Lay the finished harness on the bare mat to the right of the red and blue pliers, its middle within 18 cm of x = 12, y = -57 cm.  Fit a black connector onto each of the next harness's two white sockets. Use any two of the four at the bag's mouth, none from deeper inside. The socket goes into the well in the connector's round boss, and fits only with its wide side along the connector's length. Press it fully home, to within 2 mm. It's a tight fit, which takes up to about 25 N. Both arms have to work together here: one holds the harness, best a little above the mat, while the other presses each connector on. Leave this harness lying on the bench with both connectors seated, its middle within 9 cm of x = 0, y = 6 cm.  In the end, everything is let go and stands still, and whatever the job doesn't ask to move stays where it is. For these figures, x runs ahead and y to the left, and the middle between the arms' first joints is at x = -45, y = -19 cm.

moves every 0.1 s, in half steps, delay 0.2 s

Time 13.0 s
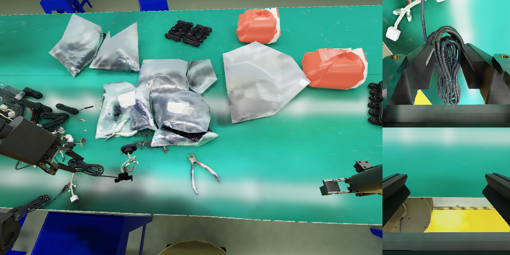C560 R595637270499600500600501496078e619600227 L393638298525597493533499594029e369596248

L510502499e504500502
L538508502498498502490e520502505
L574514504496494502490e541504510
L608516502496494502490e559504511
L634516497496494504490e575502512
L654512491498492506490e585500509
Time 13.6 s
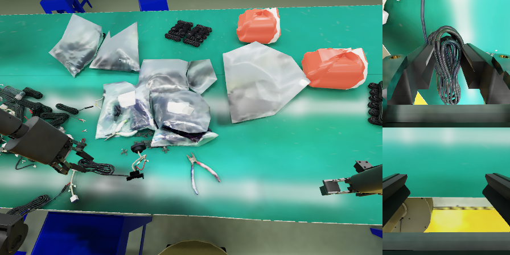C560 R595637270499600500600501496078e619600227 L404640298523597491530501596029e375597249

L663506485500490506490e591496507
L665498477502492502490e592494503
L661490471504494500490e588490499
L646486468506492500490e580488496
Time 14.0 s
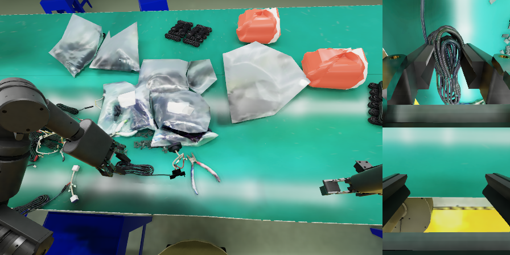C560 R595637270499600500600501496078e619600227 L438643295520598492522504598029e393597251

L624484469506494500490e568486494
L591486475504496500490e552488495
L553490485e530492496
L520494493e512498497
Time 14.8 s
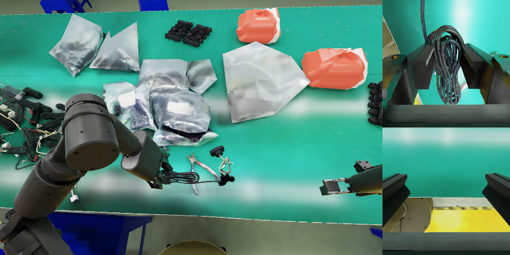C560 R595637270499600500600501496078e618600227 L471640287521598496516500599029e412594250

R492500502500496502500e496500502
R467502516502484506500e486500507
R432504532505470512500e471500516
R398504542507456516500e457498522
R371500549511444519500e445496527
R347496551515438521500e438494530
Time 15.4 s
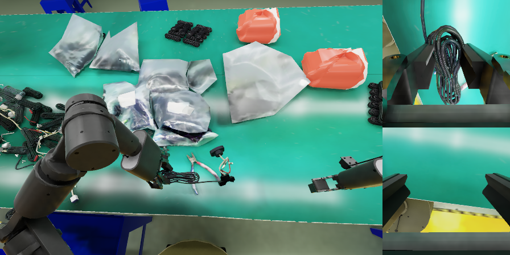C560 R585637275492600502599507513078e614600230 L471640287521598496516500599029e412594250

R326490546517432521500e430488532
R316484536519428523500e424484532
R311478526521430523500e421480528
R313474514523434519500e423476526
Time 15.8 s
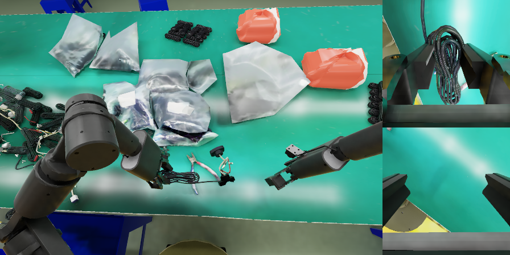C560 R551637285475597505578517560078e600598236 L471640287521598496516500599029e412594250

R322470504525436517500e425474522
R337470495525442517500e431474516
R361474490523450513500e443476511
R387478486519460509500e450476509
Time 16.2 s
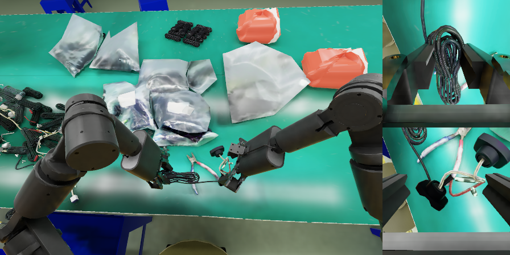C560 R512631288458591505535512593078e585593241 L471640287521598496516500599029e412594250

R417482489512472507500e464484506
R452490493508484506500e478490503
R484496497504494502500e494498500
hold
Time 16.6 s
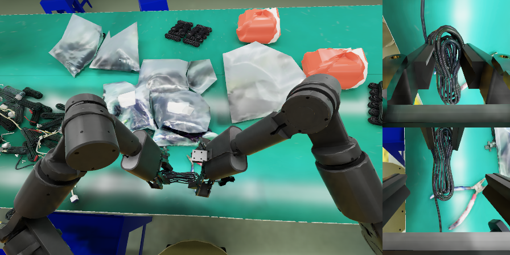C560 R490627286451587503508501600078e575589243 L471640287521598496516500599029e412594250

hold
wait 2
L498476502
L494450502
L494442504e485462527
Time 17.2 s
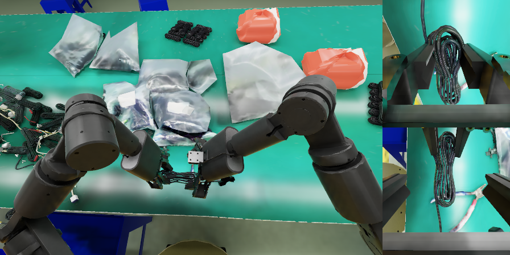C560 R488627285450587503507500600078e574589243 L471639287520598496515500599029e412593250

L494442502e480458529
L494468502
L498492502
hold
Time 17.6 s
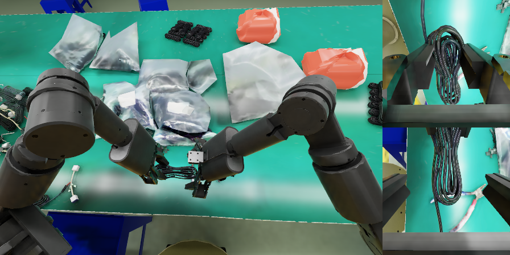C560 R488627285450587503507500600078e574589243 L470627288521598497515500599029e411586255

hold
R500500500500500500460
R500500500500500500460
R500500500500500500460
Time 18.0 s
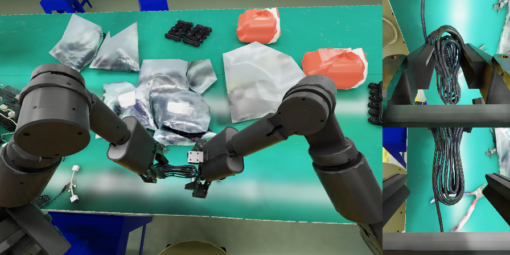C560 R488627285450587503507500600074e574589243 L470626288520598497515499599029e411585255

R500500500500500500460
R500500500500500500471
R500500500500500500472
R500500500500500500472
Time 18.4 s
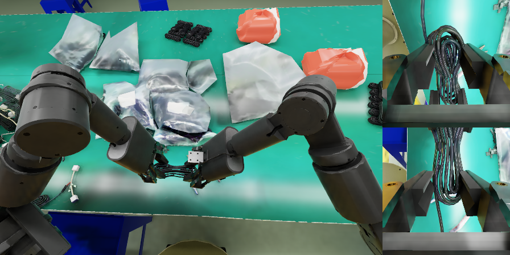C560 R488627285450587503506500600029e574589243 L470626288520598497515499599029e411585255

R500500500500500500472
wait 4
L500500500500500500528
L500500500500500500528
L500500500500500500525
L500500500500500500508
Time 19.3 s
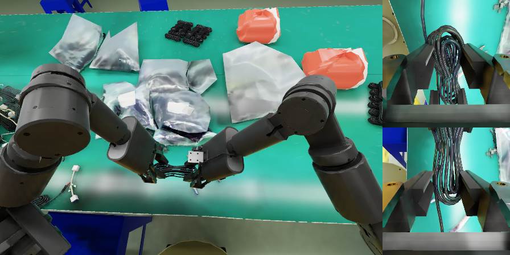C560 R488627285450587503506500600029e574589243 L470626288520598497515500599038e411585255

hold
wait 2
L494470500
L490440499
L480430501502500500464
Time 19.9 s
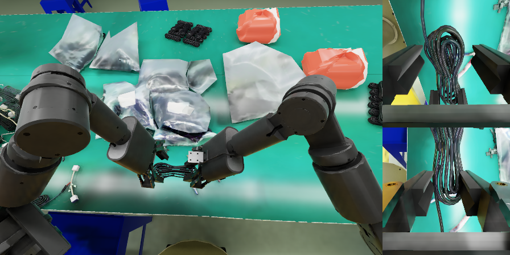C560 R488627285450587503506500600029e574589243 L469626288520598497515500599055e411584255

L470430502502500500464e477456523
L480462501500500500476e479472517
L494492500
L500500500500500500506
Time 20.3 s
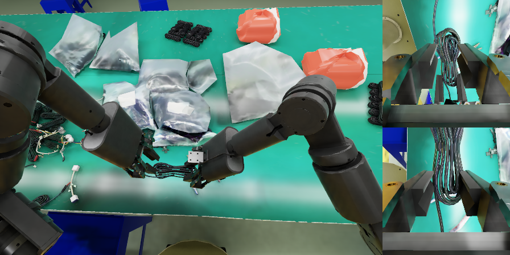C560 R488627285450587503506500600029e574589243 L465612288521598498515499599018e409577259

hold
hold
hold
R508502506498502502490e504504498
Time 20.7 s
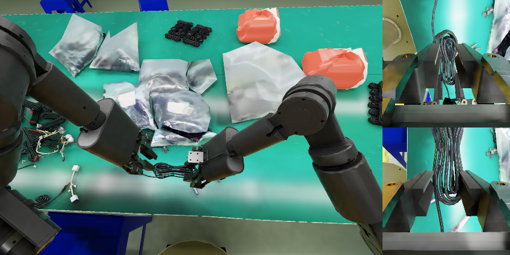C560 R488627285450587503506500600029e575590242 L465611288521598498515499599018e408576259

R535508518496508504490e520518493
R572516534494516508490e541534486
R611530548493522510490e561548475
R647542554493528510490e572556466
R683552552494532508490e584558453
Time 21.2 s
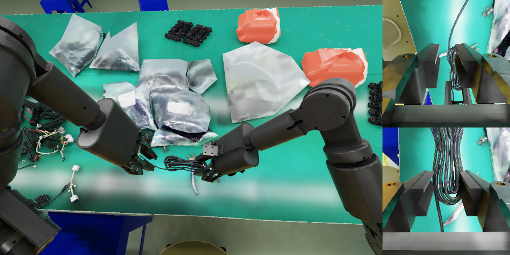C560 R499629291447584505515504599029e581594240 L465611288521598498515499599018e408576259

R709560541496534502490e591556445
R722560524498536498490e593548439
R725554506502534492490e589540435
R712544490501528488490e581528439
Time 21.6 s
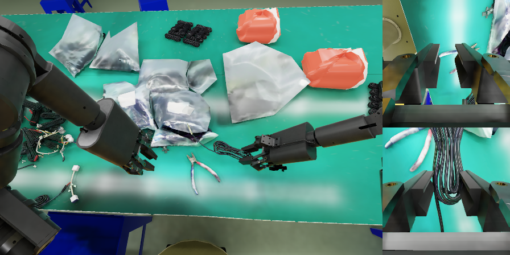C560 R540640301446582516538507592029e598606230 L465611288521598498515499599018e408576259

R685532482501522486490e569516448
R639520480503518488490e550510457
R581510485502510492490e529506472
R530504494e512500491
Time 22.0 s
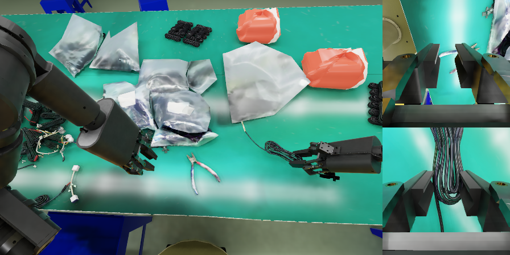C560 R582648300457586527555501583029e614611219 L465611288521598498515499599018e408576259

R504500500
hold
hold
hold
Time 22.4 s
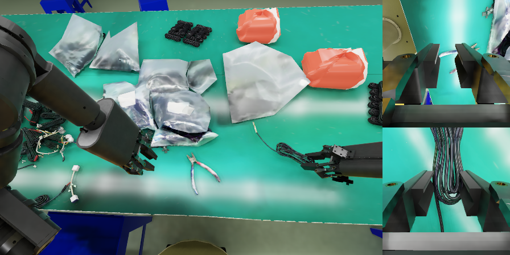C560 R589649298460587528558500582029e617612216 L465611288521598498515499599018e408576259

R500512500
R500524500
R502528500
R502522500
R500518498
R500518500
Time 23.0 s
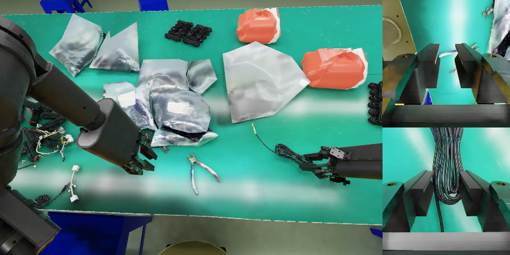C560 R589652298460587528557499582029e617613214 L465611288521598498515499599018e408576259

R500512500500500500524
R500504500500500500524
R500500500500500500522
R500500500500500500507
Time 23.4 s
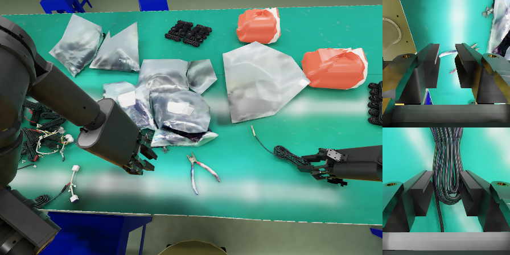C560 R589655298460587528557500582037e617614213 L465611288521598498515499599018e408576259

hold
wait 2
R500470500
R498440500
R483428515508512508496
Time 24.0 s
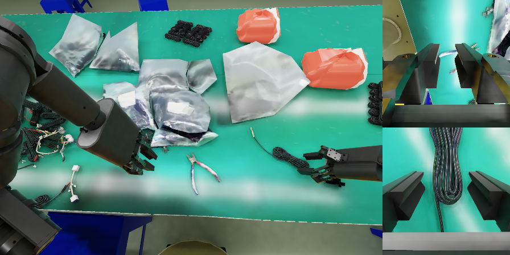C560 R589655298460587528557500582050e616614213 L465611288521598498515499599018e408576259

R470426532517524513500
R464428534521526515491
R462428534521526515493
R464428532519528515491
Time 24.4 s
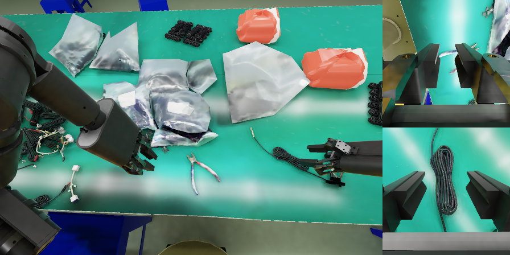C560 R585640302459582540567498574046e614614215 L465611288521598498515499599018e408576259

R464428534519528515495
R479460519510514507500
R494492504
hold
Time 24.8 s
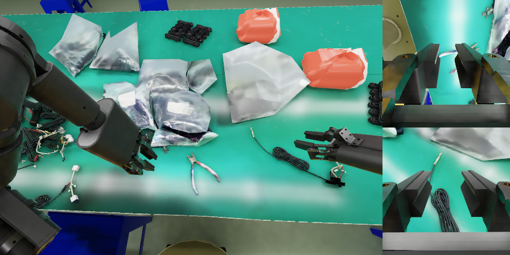C560 R577625309460571558580496560035e606618215 L465611288521598498515499599018e408576259

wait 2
L496502504500498498500e498504498
L483506519502490498500e494514496
L462512538504480496500e490526493
L439518553504472496500e485538487
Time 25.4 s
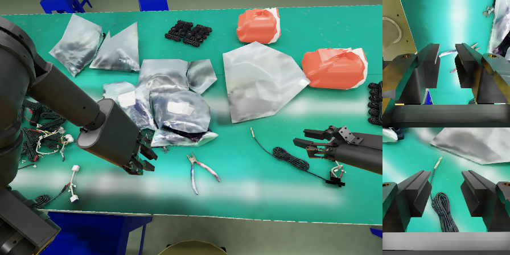C560 R576624310460570559581496559035e604618215 L464612289521598498514499599018e408577259

L415528561504462496500e483546483
L389540558504454498500e479554477
L364554548500448502500e476558471
L341564531496442504500e476560467
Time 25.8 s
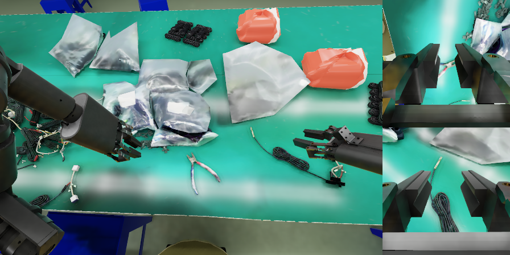C560 R576624310460570559581496559035e604618215 L449616301524597507489495599018e405585256

L328572504492438506500e478560463
L322578476488436509500e478558459
L327576450487438511500e480554459
L342570429485444513500e482548461
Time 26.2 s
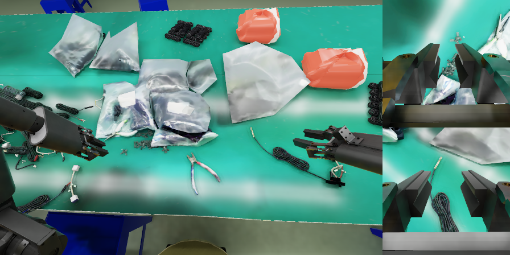C560 R576624310460570559581496559035e604618215 L414630305516598513448497585018e400598249

L363562417483450511500e484540463
L391548420484458509500e486530469
L424534434488468509500e491522476
L458518458492482504500e495512486
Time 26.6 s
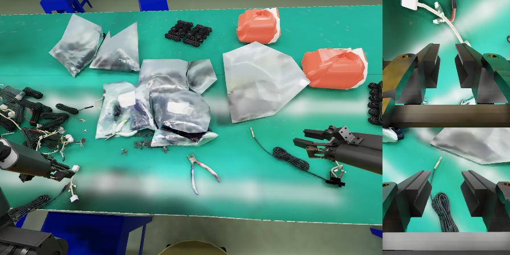C560 R576624310460570559581496559035e604618215 L381645291504600506418500558018e396608241

L485506485496494502500e498504496
hold
hold
hold
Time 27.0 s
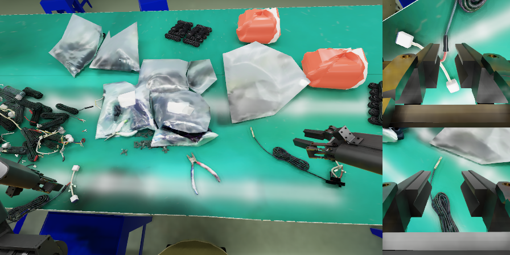C560 R576624310460570559581496559035e604618215 L373649283500600501412500548018e395611238

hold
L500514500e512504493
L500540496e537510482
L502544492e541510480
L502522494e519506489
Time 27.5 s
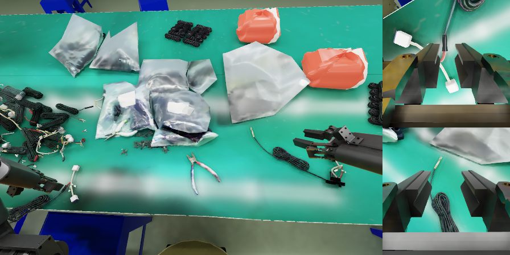C560 R576624310460570559581496559035e604618215 L373650283500600501412499548018e396611238

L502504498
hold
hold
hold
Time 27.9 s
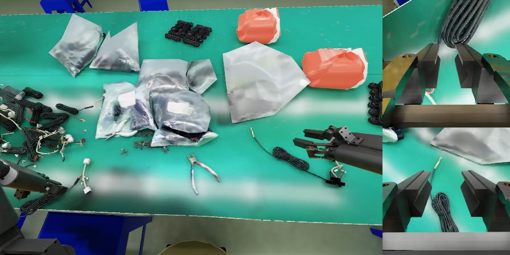C560 R576624310460570559581496559035e604618215 L373655282500600501412500547018e401612235

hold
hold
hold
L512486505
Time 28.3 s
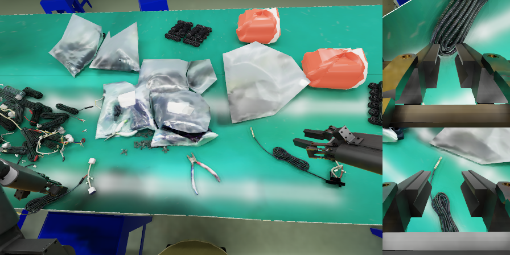C560 R576624310460570559581496559035e604618215 L373655282500600501412500547018e401612235

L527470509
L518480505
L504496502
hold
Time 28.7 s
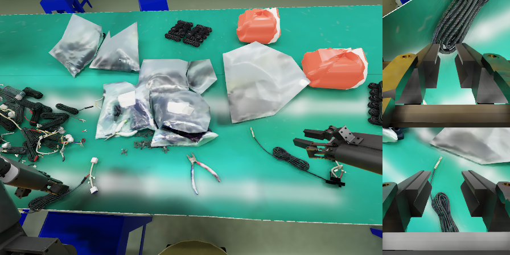C560 R576624310460570559581496559035e604618215 L376652283500600501412500548018e403611236

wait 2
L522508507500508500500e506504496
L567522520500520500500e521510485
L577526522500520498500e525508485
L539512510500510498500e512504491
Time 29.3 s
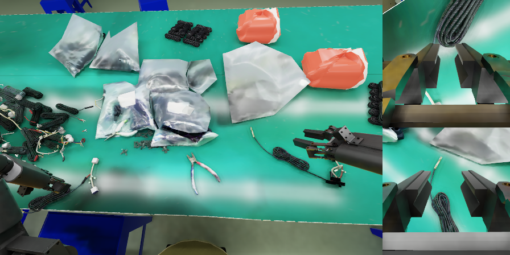C560 R576624310460570559581496559035e604618215 L380652285499600501414499551018e404610236

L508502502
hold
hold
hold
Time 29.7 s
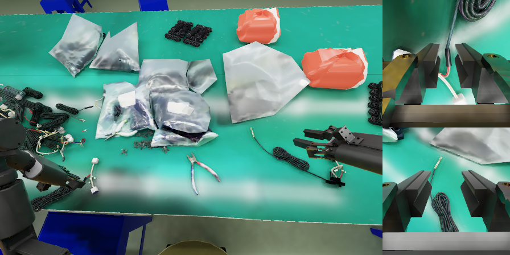C560 R576624310460570559581496559035e604618215 L388655287501600501418500557018e407611235

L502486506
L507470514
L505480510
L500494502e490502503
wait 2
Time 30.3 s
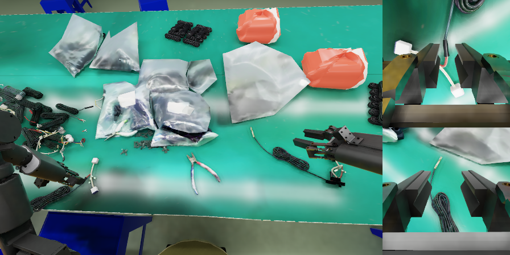C560 R576624310460570559581496559035e604618215 L389651289500600501418500557018e407609237

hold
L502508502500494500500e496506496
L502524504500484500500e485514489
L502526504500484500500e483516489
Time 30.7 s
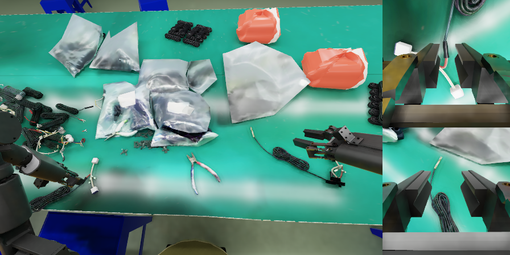C560 R576624310460570559581496559035e604618215 L389651289500600501417500556018e405610237

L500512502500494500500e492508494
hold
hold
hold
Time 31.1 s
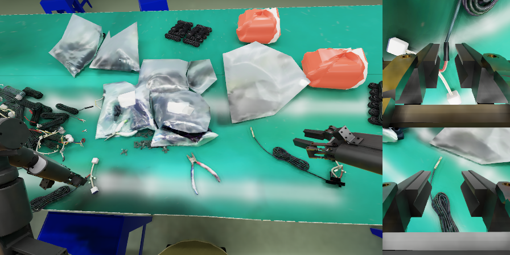C560 R576624310460570559581496559035e604618215 L389655289500600501413500549018e403612236

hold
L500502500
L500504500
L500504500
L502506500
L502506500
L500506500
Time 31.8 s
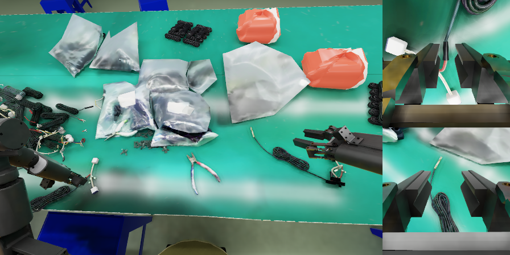C560 R576624310460570559581496559035e604618215 L389655289500600501413500549018e403612235

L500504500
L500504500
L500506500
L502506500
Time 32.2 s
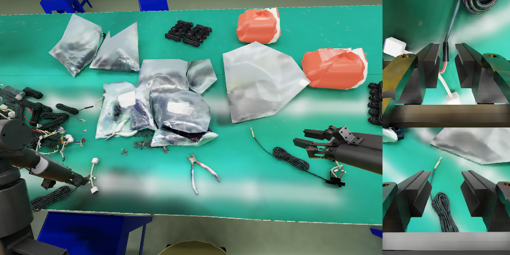C560 R576624310460570559581496559035e604618215 L389656289500600501413500549018e403612235

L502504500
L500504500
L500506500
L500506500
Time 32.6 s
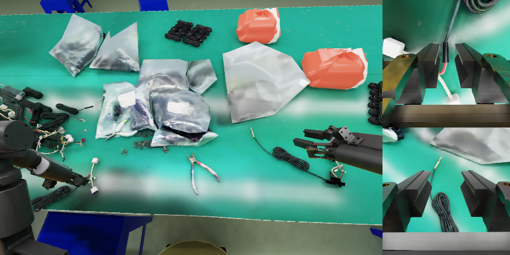C560 R576624310460570559581496559035e604618215 L389657289500600501413499549018e403613234

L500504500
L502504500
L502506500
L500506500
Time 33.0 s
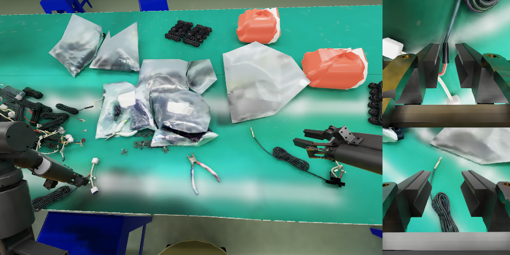C560 R576624310460570559581496559035e604618215 L389658289500600501413499549018e403613234

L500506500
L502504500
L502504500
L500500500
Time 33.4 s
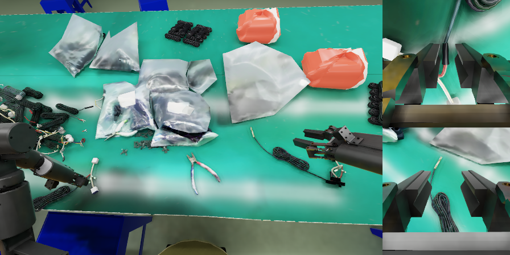C560 R576624310460570559581496559035e604618215 L389659289500600501413499549018e403613234

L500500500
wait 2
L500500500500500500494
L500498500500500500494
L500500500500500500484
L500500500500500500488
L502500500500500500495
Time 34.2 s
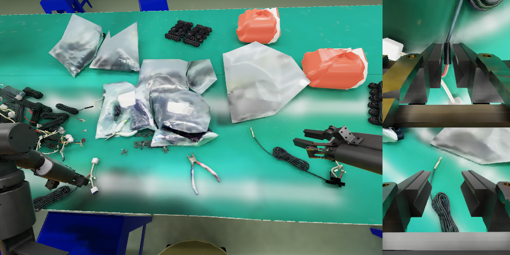C560 R576624310460570559581496559035e604618215 L390659289500600501413500549009e403613234

L500500500500500500495
L500500500500500500495
L500466506
L501432510
L517422511
